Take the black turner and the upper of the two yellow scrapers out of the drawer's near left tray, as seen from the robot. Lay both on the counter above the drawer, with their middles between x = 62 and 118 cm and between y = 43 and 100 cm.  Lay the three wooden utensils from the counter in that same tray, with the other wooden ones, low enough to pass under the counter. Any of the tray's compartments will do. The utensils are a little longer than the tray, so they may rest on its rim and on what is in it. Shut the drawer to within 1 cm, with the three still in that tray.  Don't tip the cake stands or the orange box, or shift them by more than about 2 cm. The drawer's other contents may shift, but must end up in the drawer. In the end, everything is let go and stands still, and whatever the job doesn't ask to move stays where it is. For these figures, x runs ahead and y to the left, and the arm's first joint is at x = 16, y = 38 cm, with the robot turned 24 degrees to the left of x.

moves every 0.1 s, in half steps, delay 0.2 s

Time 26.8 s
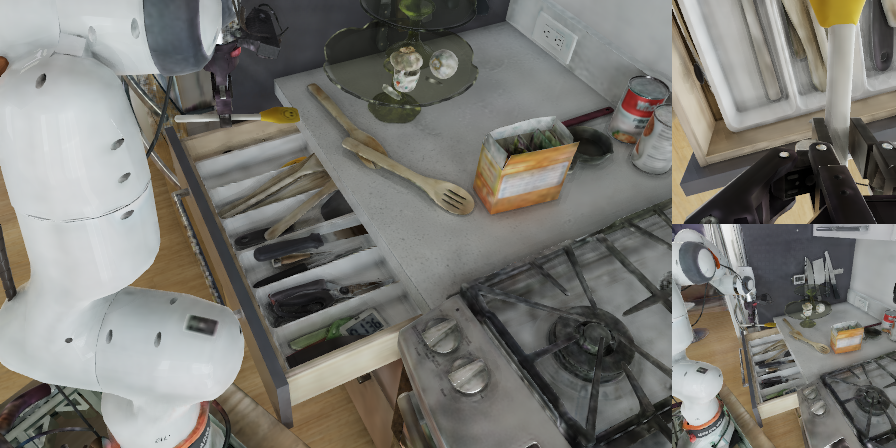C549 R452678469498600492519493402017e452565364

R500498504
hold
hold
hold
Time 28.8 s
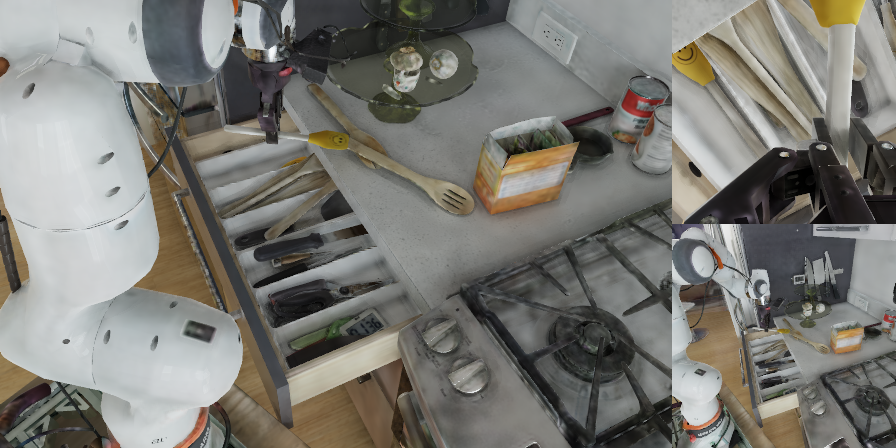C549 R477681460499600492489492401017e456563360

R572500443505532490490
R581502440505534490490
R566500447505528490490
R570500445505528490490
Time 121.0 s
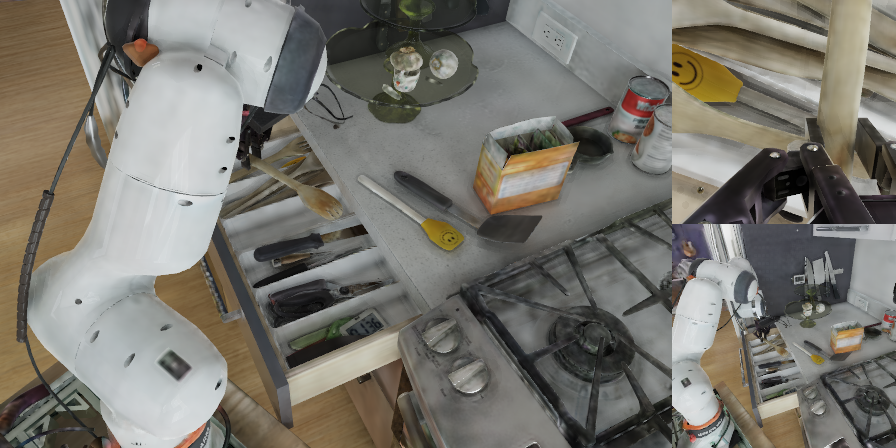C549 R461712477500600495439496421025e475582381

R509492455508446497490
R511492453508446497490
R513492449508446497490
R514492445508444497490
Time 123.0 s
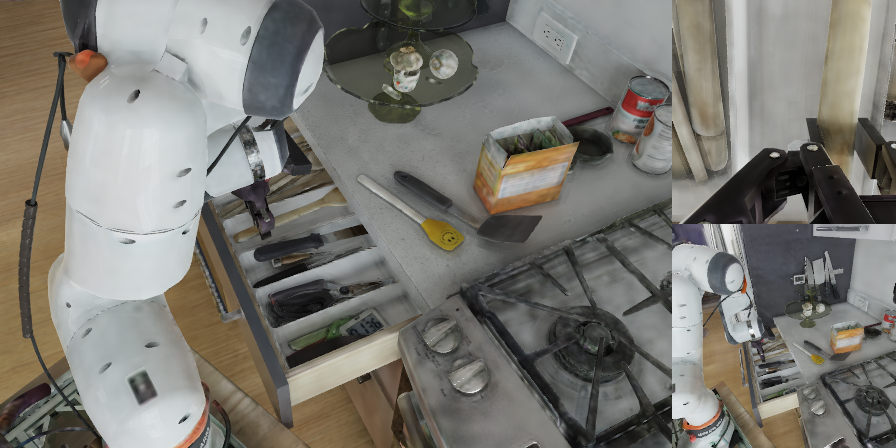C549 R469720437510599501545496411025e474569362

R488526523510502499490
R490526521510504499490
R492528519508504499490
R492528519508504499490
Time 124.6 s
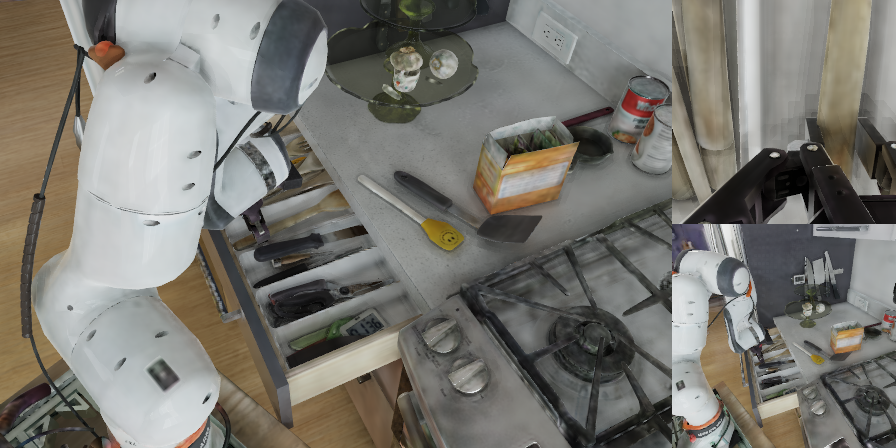C549 R467728439514599507544500410025e475573369

hold
hold
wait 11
R500498498498500500514
R500498496498500500512
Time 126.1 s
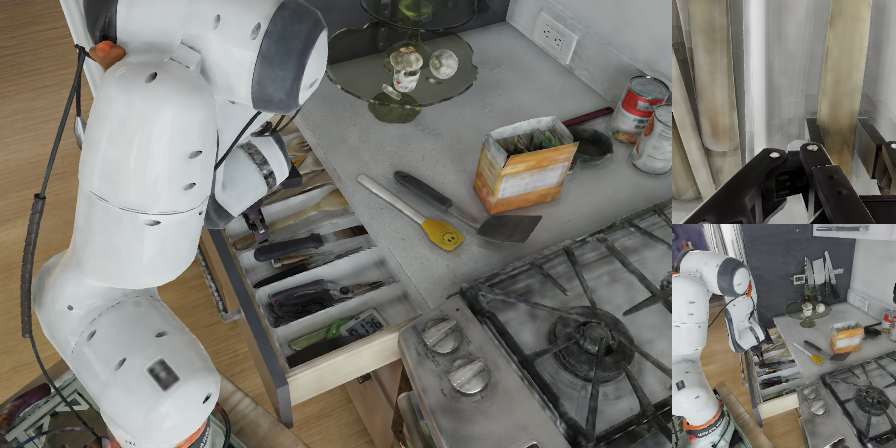C549 R467728439514599507544500410025e475573369

R500500496498500500512
R500500496
R500500496
R500500496
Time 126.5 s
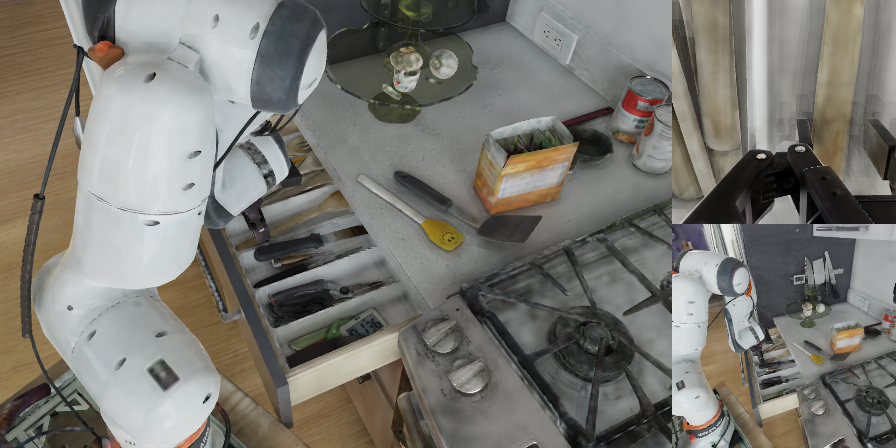C549 R467727440514599508544500410037e475573369

R502500496
R502502496
R504502498
hold
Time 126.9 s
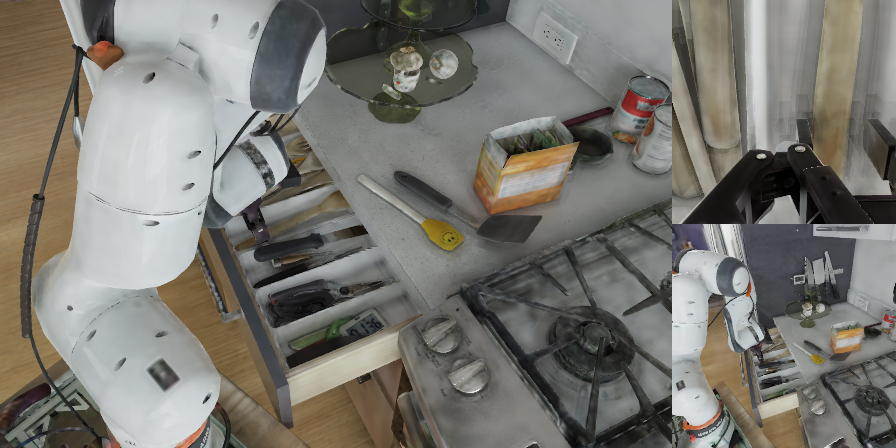C549 R467727439514599507544500410037e475573369

hold
R500452500
R498404500
R496362498
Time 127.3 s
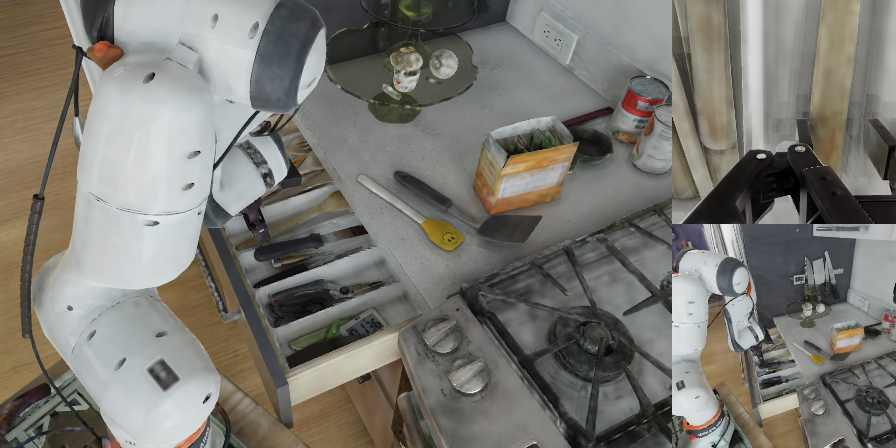C549 R467727439514599506544500410037e474572368

R497340492503498492500
R483360486505498486463
R468388483506498481463
R447430486506498477467
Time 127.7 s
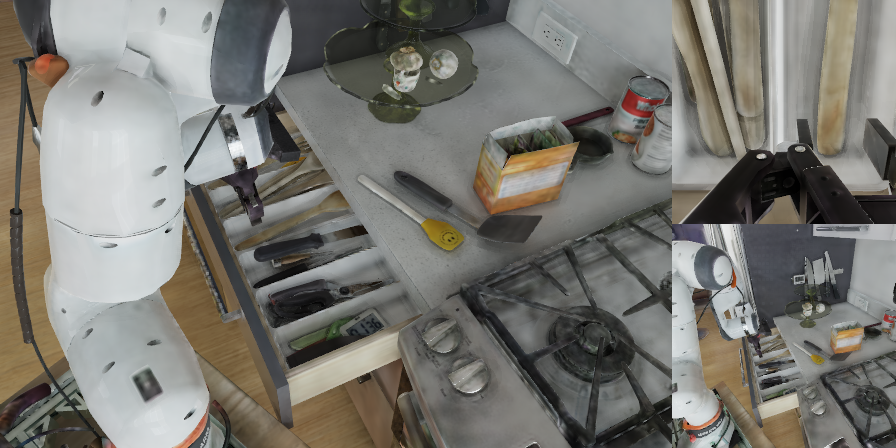C549 R464711441509599506543501410035e465565358

R428458493508500479477
R415474503510502481487
R433484509509504489500
R430488515509504489500
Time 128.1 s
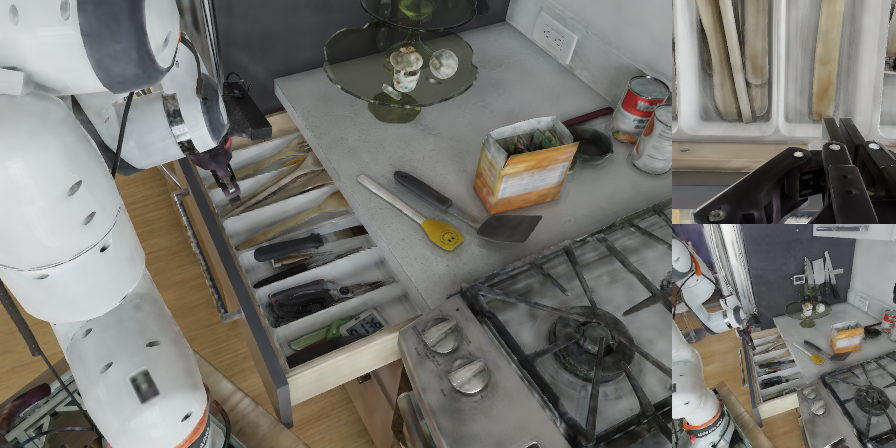C549 R456700439519598508545499411002e446559348

R425490520509504487500
R409490523511504487500
R417488528511504491500
R406488532511504493500
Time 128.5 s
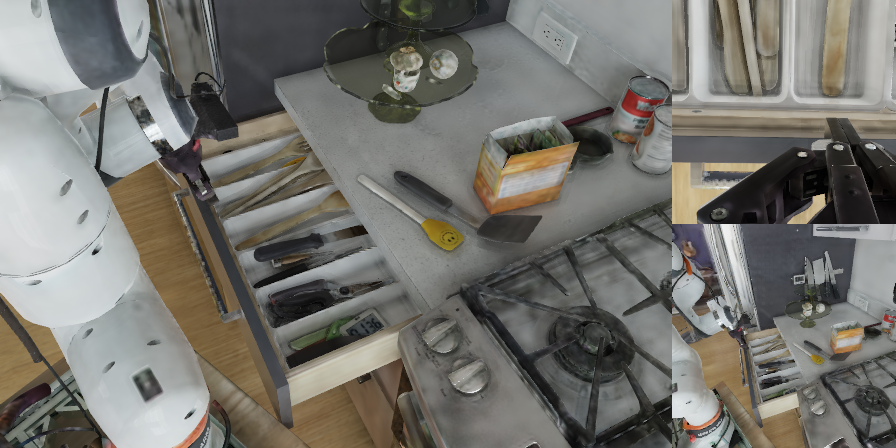C549 R446700437526596510545497411000e441559346

R402490536511506493500
R390492537511506493500
R402496536510506499500
R400512536510506501500
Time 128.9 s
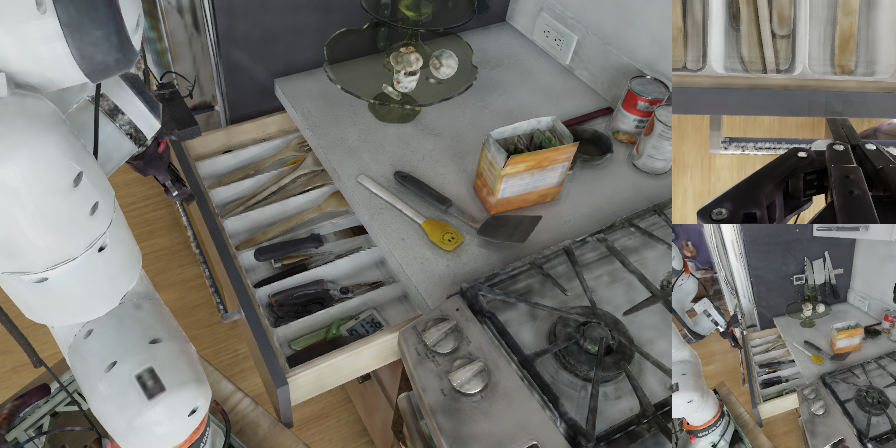C549 R436699437535593514545496411000e441559347

R402528536510506501500
R420530534508506505500
R432556531503506508500
R451578531503506508500
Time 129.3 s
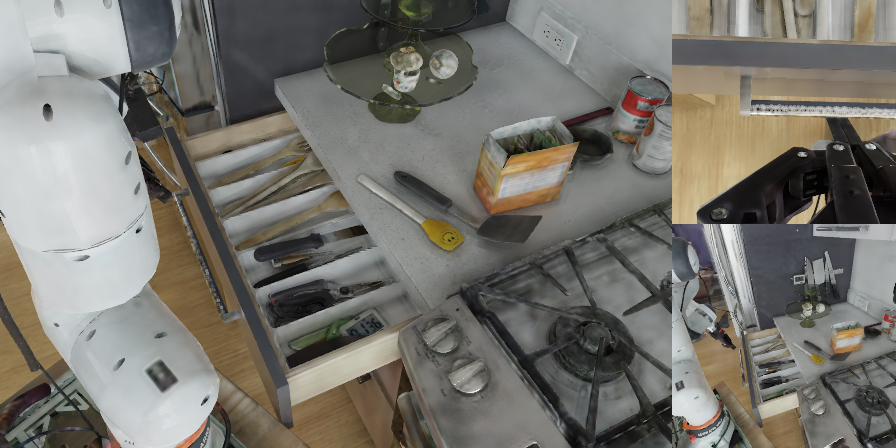C549 R425699438541590518544497410000e447561354

R463576530501506508500
R467588525501506508500
R473594525501506508500
R483578530503506506500
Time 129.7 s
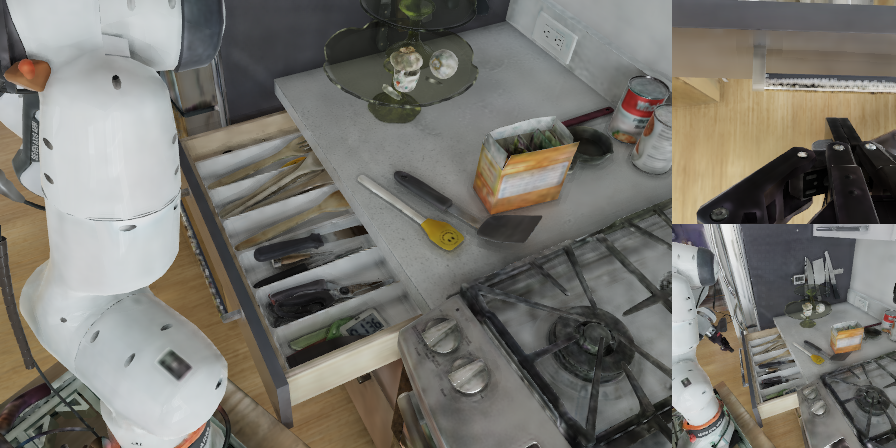C549 R421707439541589518544498410000e453566365

R489562531503506506500
R502540538504504504500
R516526544506504505500
R527516549506504505500
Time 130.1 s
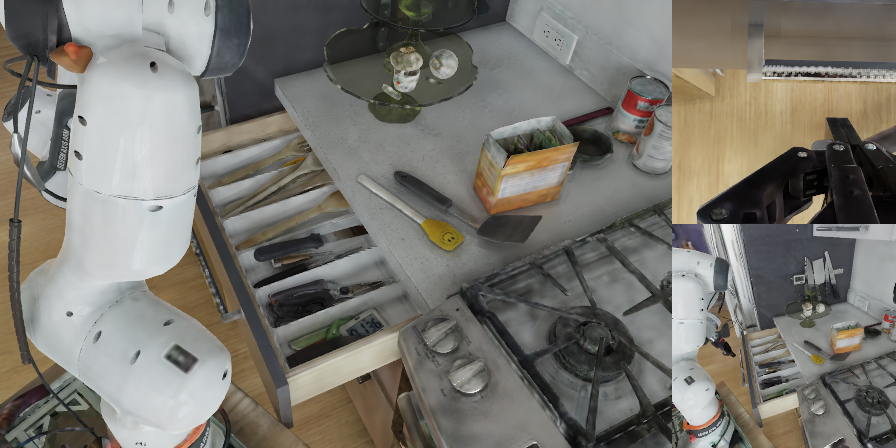C549 R421716440540590516544497410000e457571374

R535514550506502505500
R551512556506500505500
R564512561503500506500
R568510563504500504500
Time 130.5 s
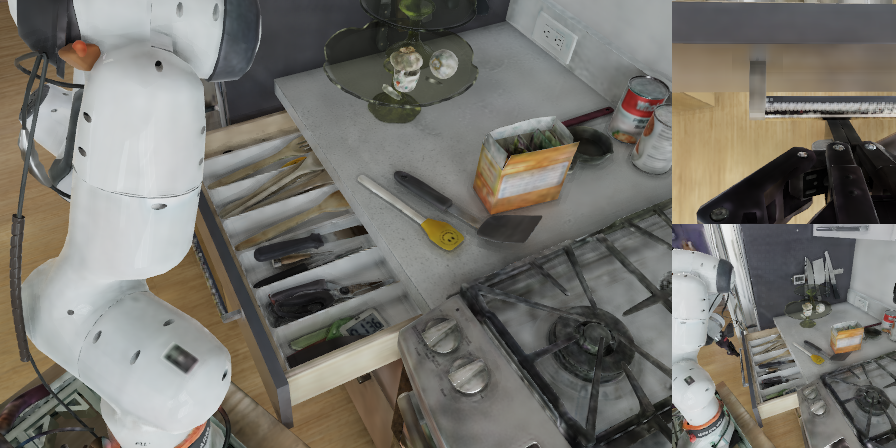C549 R426717443541590516542497409000e459573375

R581508569506500505500
R589506574506498503500
R593506574506498505500
R570506564506498505500
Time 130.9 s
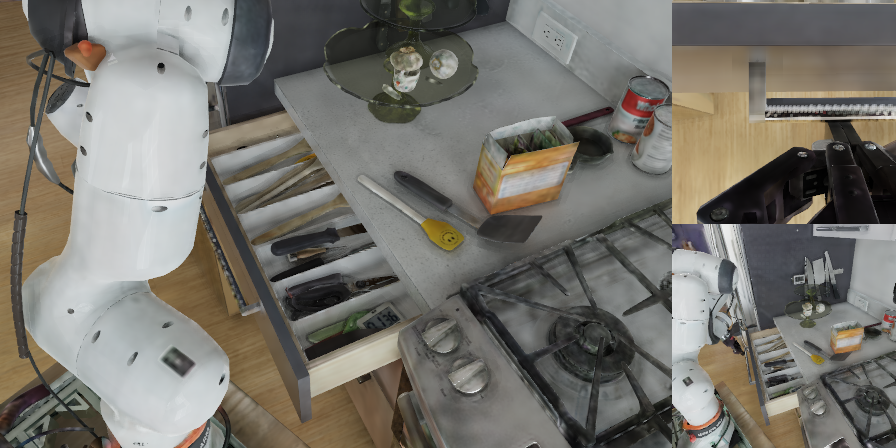C549 R435718447540590515541497409000e462573375

R570506564506498505500
R572506566506498503500
R575508568506496505500
R562510563506496505500
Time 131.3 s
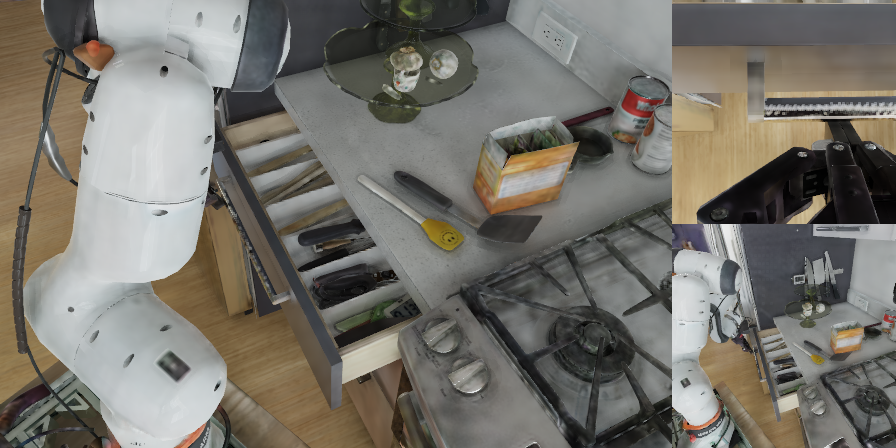C549 R447717453540590515541497409000e466574374

R570510566506498505500
R577510570506498505500
R585510573506498505500
R573510568506496505500
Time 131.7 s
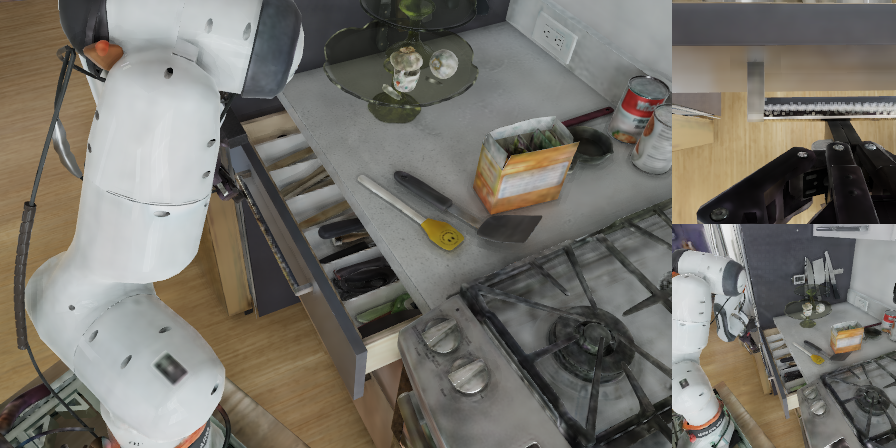C549 R457717457540590515541497409000e469575374

R577510570506496503500
R581510571506496503500
R585510573506498503500
R573510568508498503500
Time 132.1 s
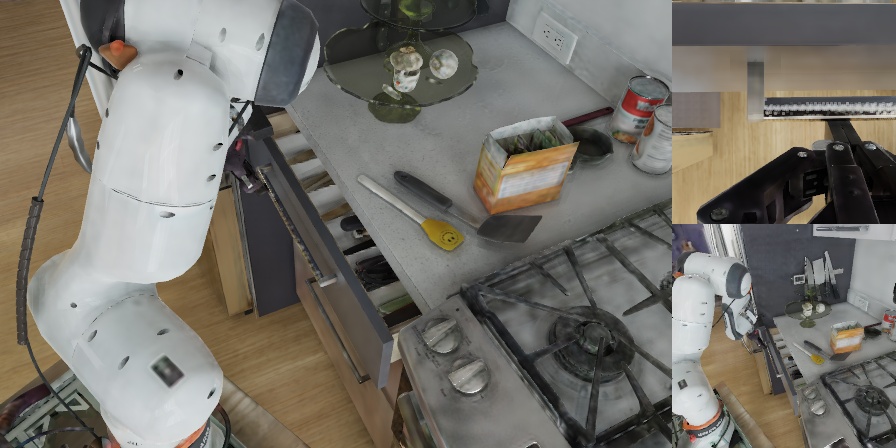C549 R468717462540590515541497409000e473576375

R570510566508498505500
R560510561508496505500
R552510558506496503500
R545512553506496503500
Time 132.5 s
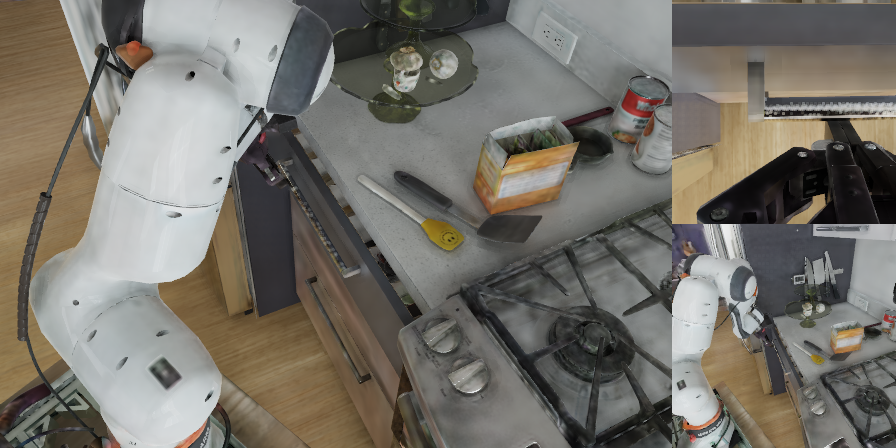C549 R478717467540590515541497409000e477578376

R537512548506498503500
R530514543506498503500
R526514541506498505500
R524514539506498505500
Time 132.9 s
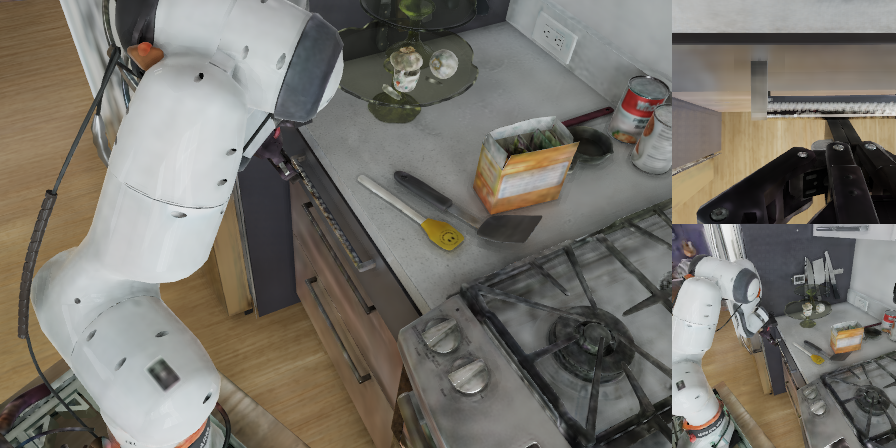C549 R484717470540590515541497409000e479580376

R524514539506498505500
R526514539506498505500
R522514537506498505500
R517514534506498505500
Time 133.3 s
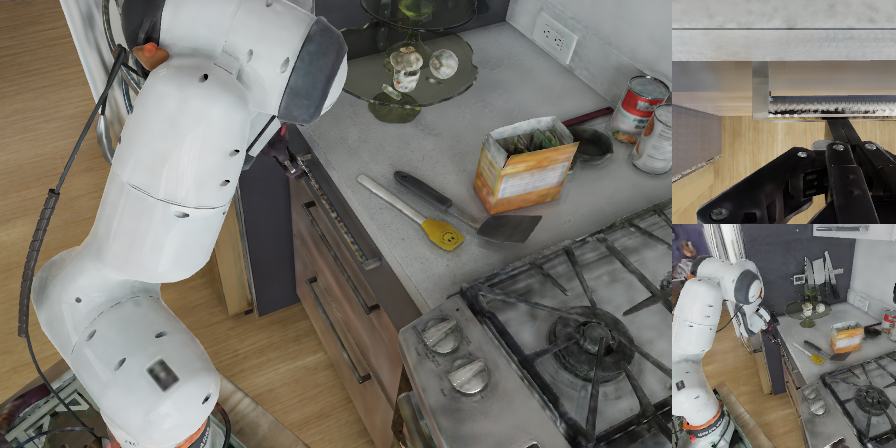C549 R487717472540590515541497409000e480581376

R513514531506498505500
R507514531506498505500
R507514527506498503500
R508510521
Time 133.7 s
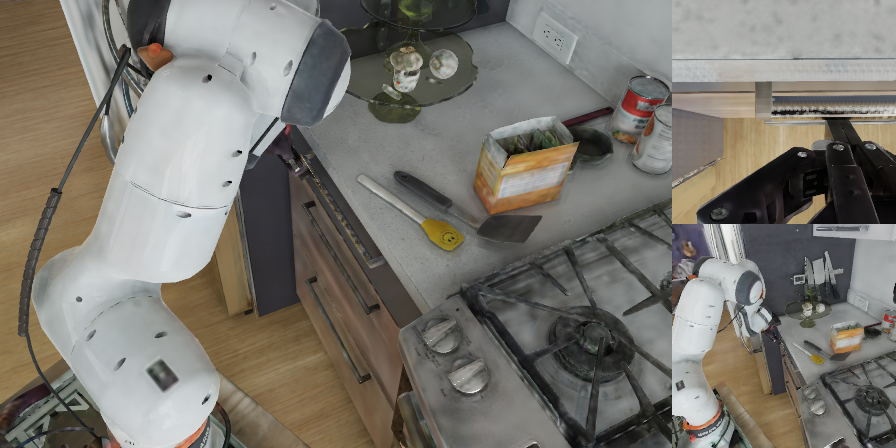C549 R488717473539591516541498409000e481582377

R508506515
R507500509
R508494505
R506492503
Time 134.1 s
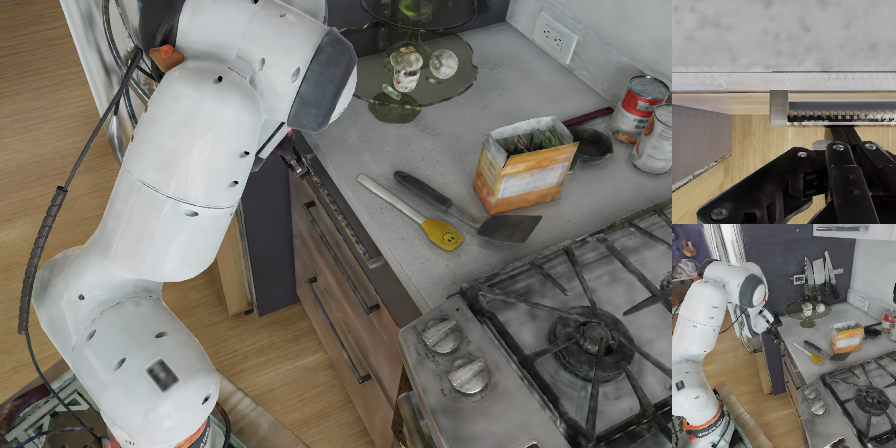C549 R488720476537591518542500409000e482584378

R506490503
R506490503
R481482490
R454472477
R445470472
R432438461500502496540
R427410446498504496540
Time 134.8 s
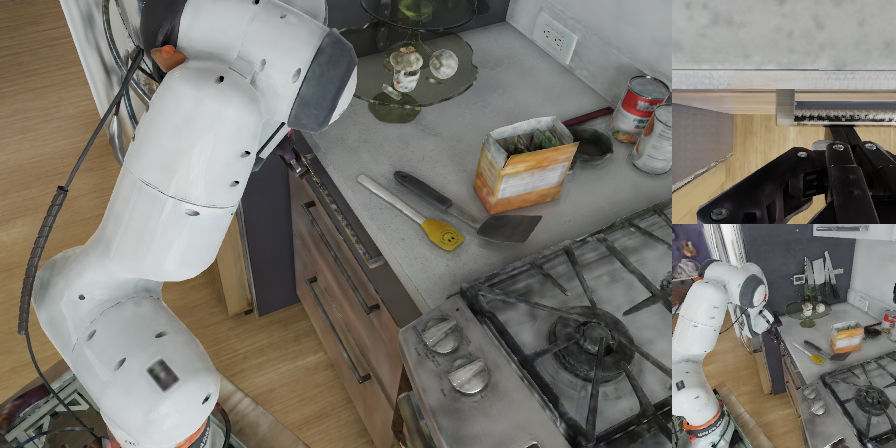C549 R487719477537591518543501410000e482584378

R428374434498506496540
R433348425497504494540
R458382423493504493540
R482426422491504491540
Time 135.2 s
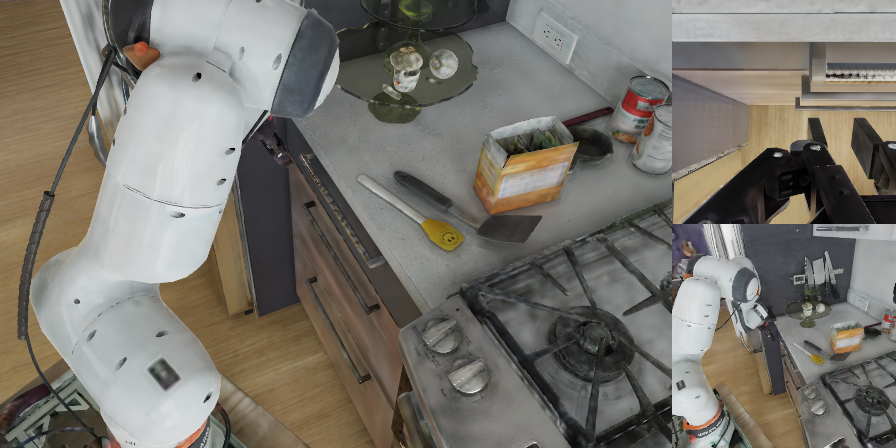C549 R477708478535591521543504410027e476578375

R496474425491504491540
R499504432490504495535
R496514439490504497526
R493512447490504499517
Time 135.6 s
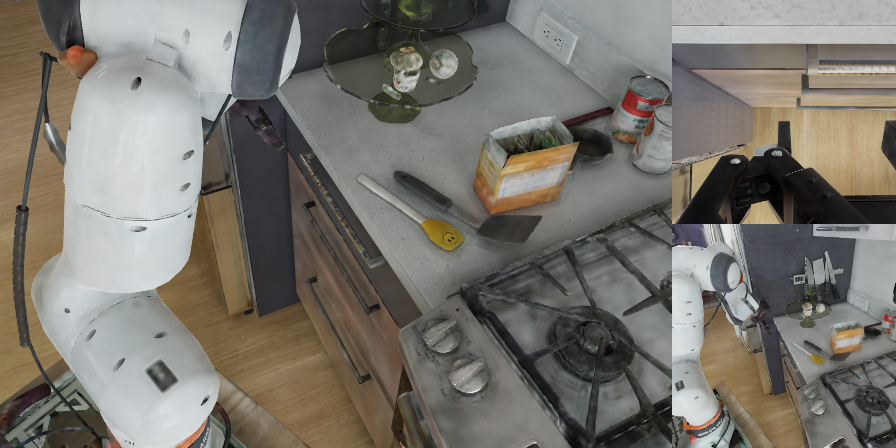C549 R474694476537590522544504410064e468569367

R492506457492502497508
R493498469
R496494483
R499492494
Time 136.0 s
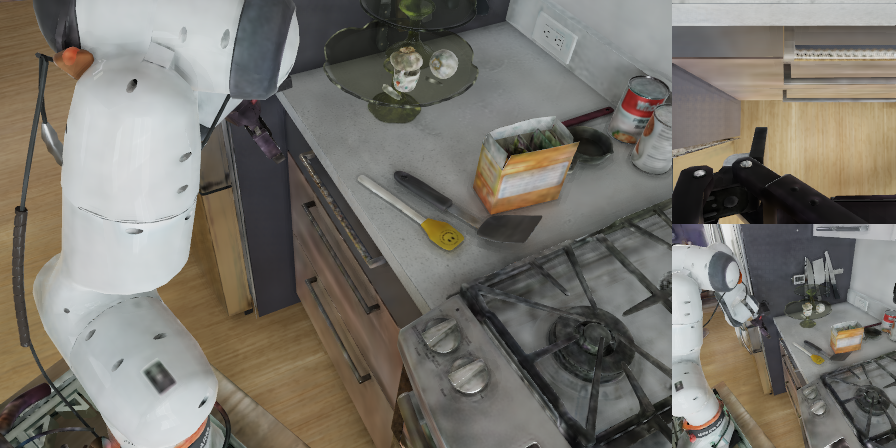C549 R474697470537591518542501409086e468568366

R502496500
R502500504
R502504504
R500506504
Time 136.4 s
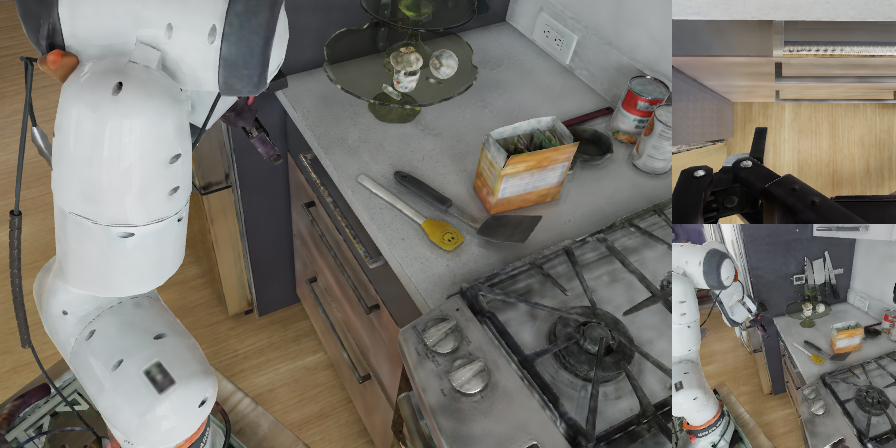C549 R473695468539590518543499410086e466567364

R499506506
R499506506
R499504506
R499506506
R499504506
R499504506
R499504506
R499502506
R499500506
R499500506
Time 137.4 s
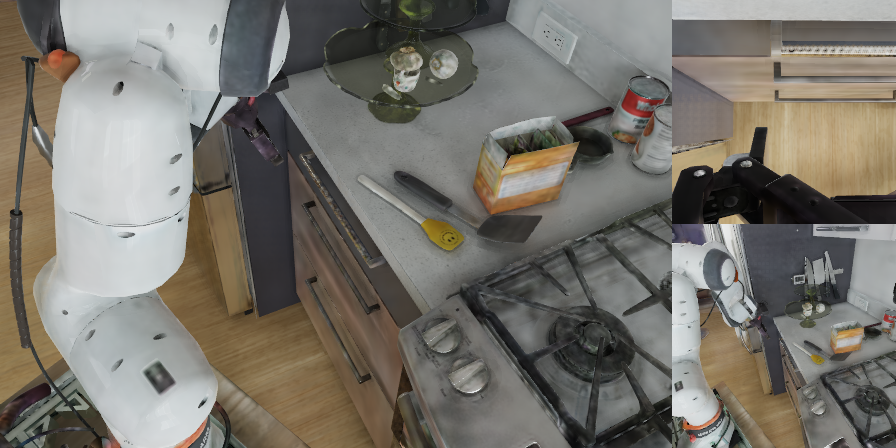C549 R474696468539590517542499409086e466567364

R499498506
hold
hold
hold
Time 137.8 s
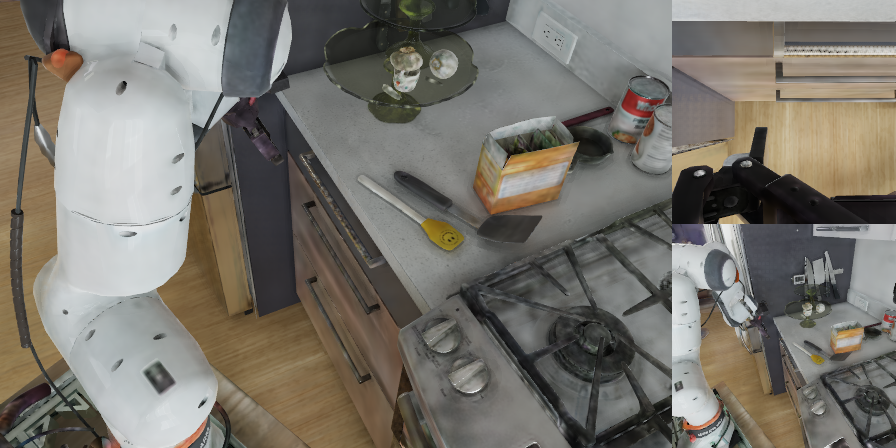C549 R474696469539591518542500409086e467568364

hold
hold
hold
hold
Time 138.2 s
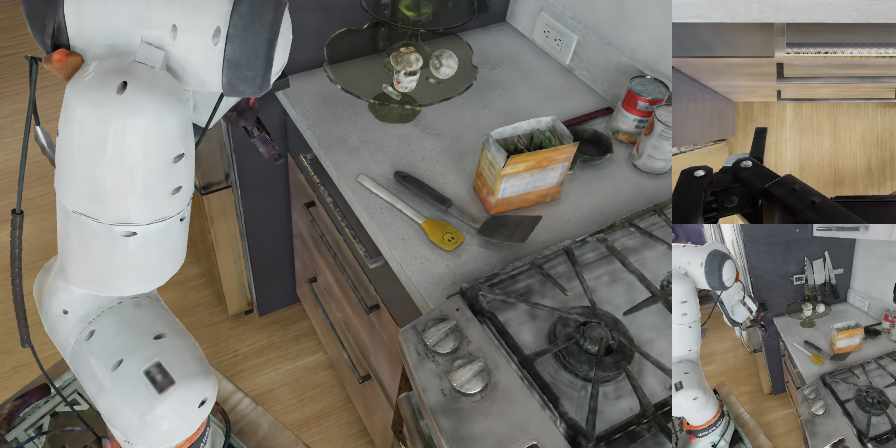C549 R474696469539591518542500409086e467568364

hold
hold
hold
hold
